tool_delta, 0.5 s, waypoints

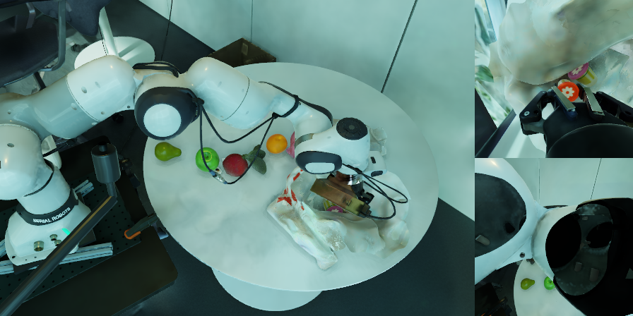R 337 949 606, 22 98 3, -74 14 66, 51. Camera 999, 0 77 64, 100 0 0

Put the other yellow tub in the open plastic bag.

R497501500501500499460
